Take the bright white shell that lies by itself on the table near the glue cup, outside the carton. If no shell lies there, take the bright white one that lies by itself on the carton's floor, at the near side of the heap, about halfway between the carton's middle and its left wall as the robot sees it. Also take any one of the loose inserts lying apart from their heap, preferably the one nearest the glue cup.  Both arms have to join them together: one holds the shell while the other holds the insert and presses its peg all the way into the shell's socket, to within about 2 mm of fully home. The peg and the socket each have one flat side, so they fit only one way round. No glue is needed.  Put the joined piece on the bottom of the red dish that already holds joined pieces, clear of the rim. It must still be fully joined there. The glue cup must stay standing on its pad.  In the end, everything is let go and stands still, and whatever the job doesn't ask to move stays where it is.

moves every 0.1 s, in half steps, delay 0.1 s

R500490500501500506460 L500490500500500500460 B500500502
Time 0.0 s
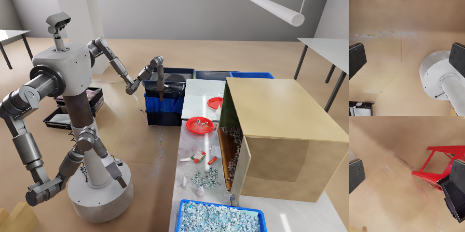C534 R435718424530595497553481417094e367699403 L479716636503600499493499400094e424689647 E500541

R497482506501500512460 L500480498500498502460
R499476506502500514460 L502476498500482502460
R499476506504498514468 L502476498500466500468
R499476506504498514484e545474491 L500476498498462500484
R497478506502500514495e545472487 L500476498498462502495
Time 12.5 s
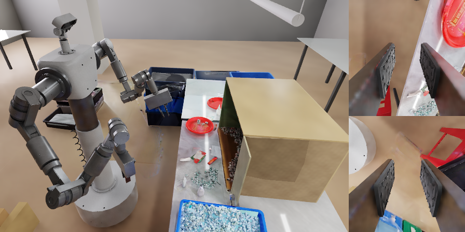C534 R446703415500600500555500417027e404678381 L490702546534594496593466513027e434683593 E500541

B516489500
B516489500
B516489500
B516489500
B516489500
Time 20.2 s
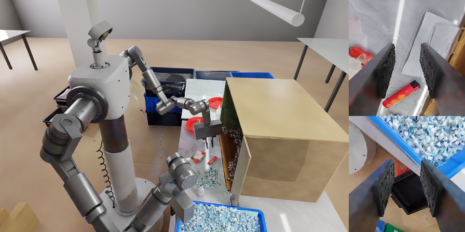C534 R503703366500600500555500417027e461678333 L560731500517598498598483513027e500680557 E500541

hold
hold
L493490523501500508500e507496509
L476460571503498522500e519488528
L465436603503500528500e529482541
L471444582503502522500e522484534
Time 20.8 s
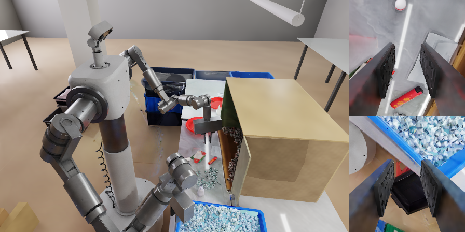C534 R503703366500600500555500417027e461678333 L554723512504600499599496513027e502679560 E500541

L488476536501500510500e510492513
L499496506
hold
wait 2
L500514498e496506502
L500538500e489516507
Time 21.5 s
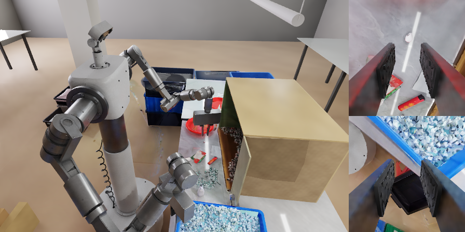C534 R503703366500600500555500417027e461678333 L554720517500600500599500513027e504677564 E500541

L500542502e487518508
L498520500e493510505
L498504500
hold
hold
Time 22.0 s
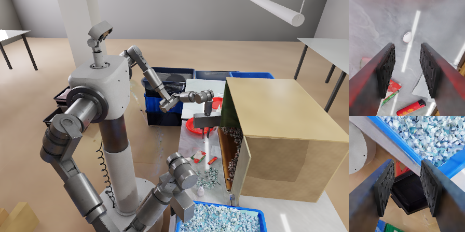C534 R503703366500600500555500417027e461678333 L554725517500600500599500513027e502679563 E500541

hold
L502510500500486500500
L502518498500470500500
L500518498500470500500
L500518498500474500500e470518463
L502514498500480500500e471516459
L498512496500488500500
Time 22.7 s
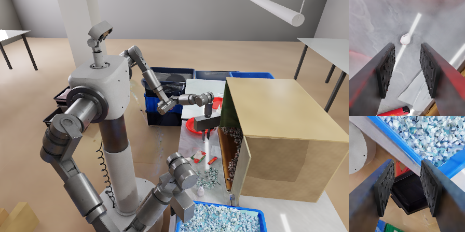C534 R503703366500600500555500417027e461678333 L555729516501600499593499537027e498682559 E500541

L500512498500494500500
L500514500500494500500
L500512500e481510476
L500510500e479508472
L498510496
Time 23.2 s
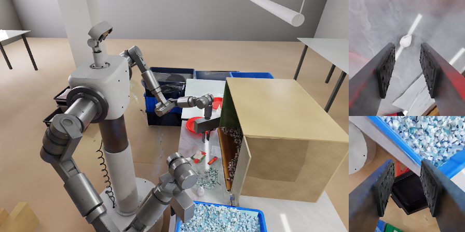C534 R503703366500600500555500417027e461678333 L554732516501600500591499541027e495684555 E500541

L498510498
L498508500
L500506500
L500506500
L500506500e490502487
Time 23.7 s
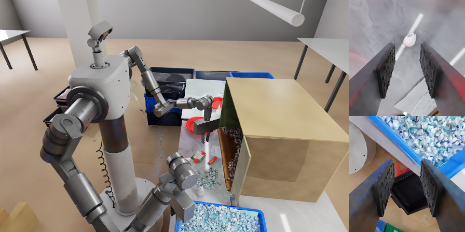C534 R503703366500600500555500417027e461678333 L554734517501600500591499541027e493685553 E500541

L500506500e490502485
L500504498
L500504500
L500506500
L500506500
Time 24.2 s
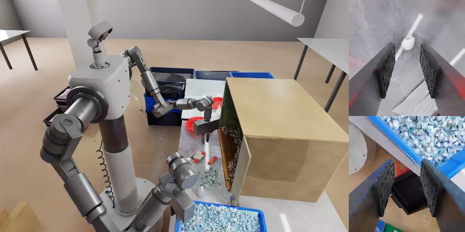C534 R503703366500600500555500417027e462678333 L554736517501600500591499541027e492685552 E500541

L500504500
L498504500
L500506500
L500506500
L500504500
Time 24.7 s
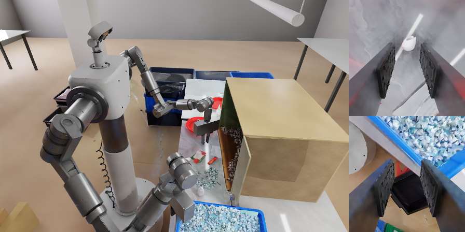C534 R503703366500600500555500417027e462678333 L554737517501600500591499541027e492685552 E500541

L500504500
hold
hold
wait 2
L500498502500512500500
L502494502500526500500
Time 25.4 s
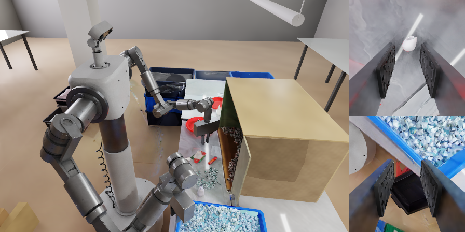C534 R503703366500600500555500417027e462678333 L554738517500600500593500537027e492686553 E500541

L502498504500526500500
L500502504500522500500
L500504502500518500500
L500502502500508500500e510498521
Le510498517
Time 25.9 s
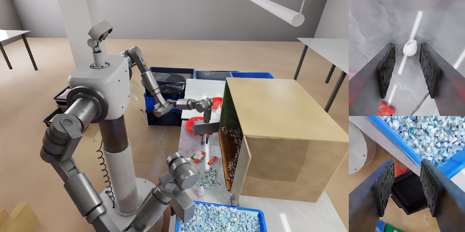C534 R503703366500600500555500417027e462678333 L553738517500600500598500520027e493686556 E500541

hold
hold
hold
L502502500
L504502500
L504502500500500500495
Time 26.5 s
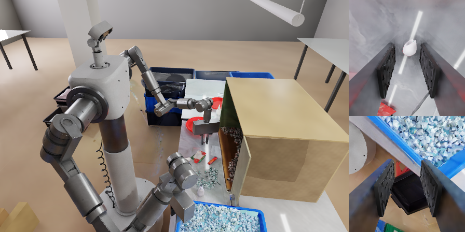C534 R503703366500600500555500417027e462678333 L553738517499600500598501520026e494685558 E500541

L502500500500500500495
L500500500500500500490
L500500500500500500490
L500500500500500500492
L500500500500500500493
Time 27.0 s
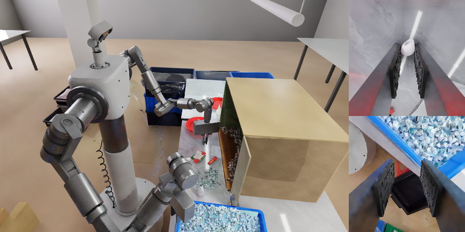C534 R503703366500600500555500417027e462678333 L554738517500600500598500520013e494685558 E500541

L500500500500500500494
L500500500500500500495
L500500500500500500495
L498490500500500500505
L496478500
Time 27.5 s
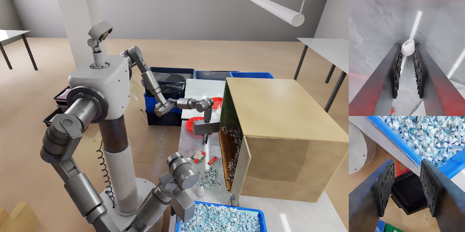C534 R503703366500600500555500417027e462678333 L554738518500600500598500520013e495685559 E500541

L498476498500518500500e519490522
L500478500500534500500e528484535
L502478504500536500500
L502476502500536500500
L500486500500556500500
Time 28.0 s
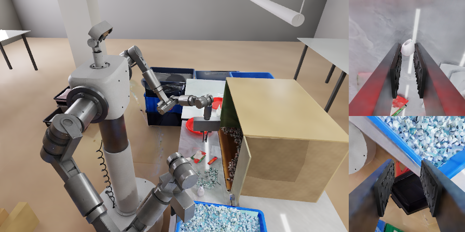C534 R503703366500600500555500417027e462678333 L553732518499600500600501492013e500681565 E500541

L500496500500574500500e531478547
L502500502500576500500e534474551
L502500504500576498500
L502498502500540498500
L500500502500506500500
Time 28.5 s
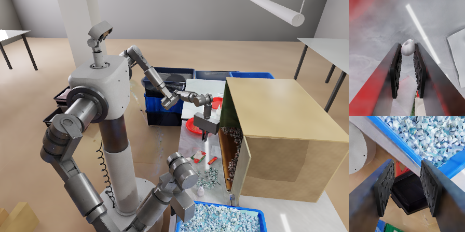C534 R503703366500600500555500417027e462678333 L553731518500600500576500435013e506677573 E500541

hold
hold
L498500498498502502500e502498500
L493498495496508502500e500500504
L489496493492516505500e499502508
L483492492487524508500e500502514
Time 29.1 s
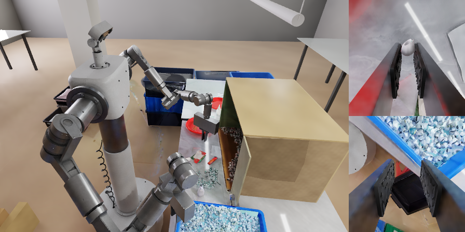C534 R503703366500600500555500417027e462678333 L552731517497600497571500430013e506677575 E500541

L477488491483530508500e498504520
L472486487481534508500e499504524
L468480485477540509500e499504526
L466472488473544507500e497504530
L466468488470546503500e496506533
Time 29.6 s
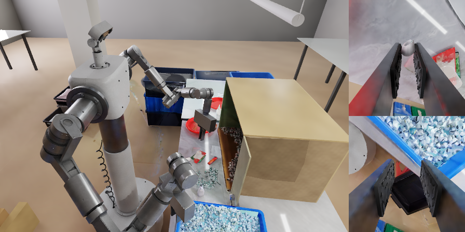C534 R503703366500600500555500417027e462678333 L545725513487597480542487410013e506677581 E500541

L464462488466548500500e494506535
L462456488464550498500e494504535
L463450490463550496500e496502535
L463446492463548492500e496502533
L465444494463546490500e494502533
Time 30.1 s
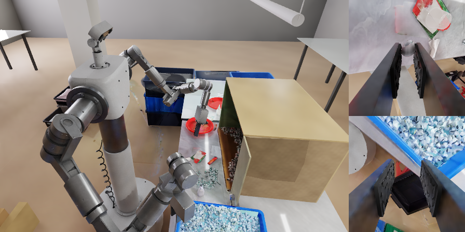C534 R503703366500600500555500417027e462678333 L535712510475587458495455411013e505678590 E500541

L466444498464544488500e496500533
L466446500466540486500e493502531
L468448502468536485500e493502529
L472452503470532485500e495500525
L476458505474528487500e494500521
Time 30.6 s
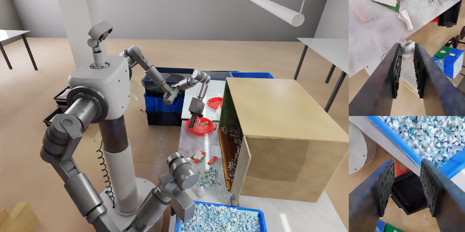C534 R503703366500600500555500417027e462678333 L526698510467575443458434438013e503678597 E500541

L478466504481522490500e496500517
L484476504485516492500e497500512
L492486503491508495500e497500508
L498494500e498500504
hold
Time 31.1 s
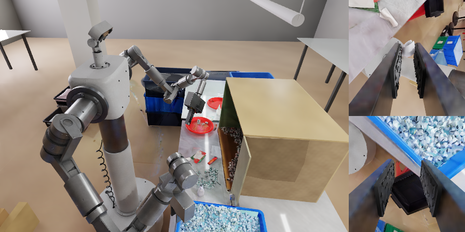C534 R503703366500600500555500417027e463678335 L523692510464571439446431451013e503679600 E500541

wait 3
R508504517e511500513
R528508569504504504500e537502544
R547510634509508505500e566500585
R556508685506508503500e585494621
R550504718504508504500e590484647
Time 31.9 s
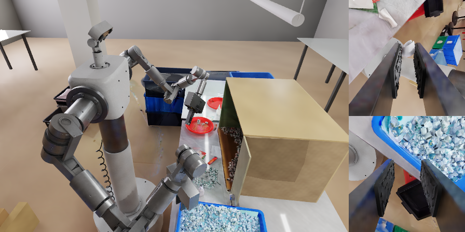C534 R512705391497600504549505413027e473677350 L523692510464571439446431452013e503678600 E500541

R535500728500508502500e583472657
R515496720496508498500e567464657
R502492689493508495500e549460641
R494492644491506495500e531464613
R494496585496502496500e516476569
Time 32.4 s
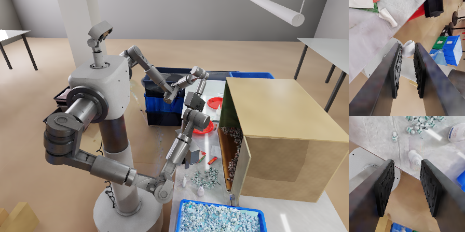C534 R516704444499600501541501409027e489671383 L523692510464571439447431451013e503678600 E500541

R496498533e505492526
R498500504
hold
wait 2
R504534502e491516495
R512610499e465552478
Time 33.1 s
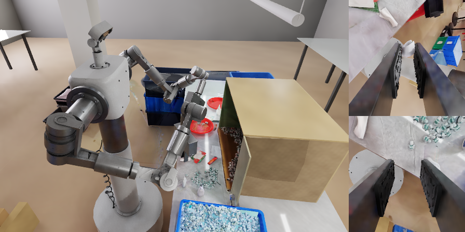C534 R516707449500600501542500409027e489671389 L523692511464571439447431451013e502678601 E500541

R509666489e446576466
R498640484e451562471
R497560490e479526488
R500510498
hold
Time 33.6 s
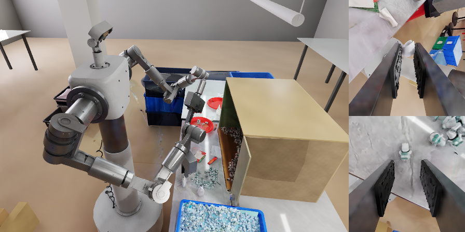C534 R517733446500600500541500409027e481681384 L523692511464571439447431451013e502678601 E500541

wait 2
R502504504
R503508506
R503508506
R503506506e490512517
R502506504e486514520
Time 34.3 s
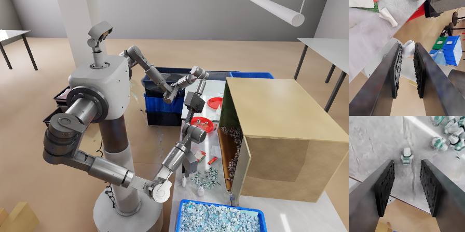C534 R519733447501600500541500409027e481682385 L523692511464571439447431451013e502678601 E500541

R498508502
R498508502
R500506502
R502504500
R500506500e489510513
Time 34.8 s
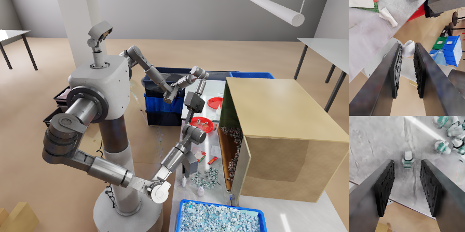C534 R519735448500600500541500409027e479684388 L523692511464571439447431451013e502678601 E500541

R500504502e488512515
R498504502
R500504500
R500506500
R500506500
